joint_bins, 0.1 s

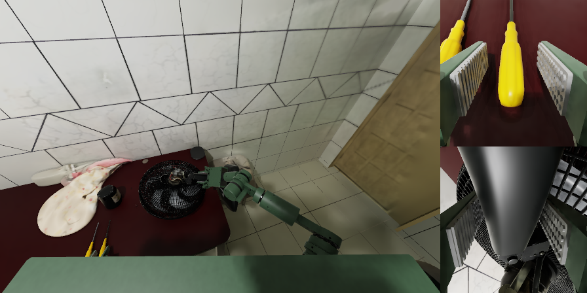R joints 134 -114 39 43 24 -39 -45, 618 113 138, 45 62 -64, -86 10 -51, 47. L joints -31 -110 80 -120 -30 5 34, 289 549 24, 78 25 -57, 31 -95 0, 44. Torso joints 270. Base. Camera 110 0 846, 73 0 -68, -1 -100 0

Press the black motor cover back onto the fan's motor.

128 128 128 128 128 128 128 6 130 126 128 123 129 131 128 136 128 128 128 128
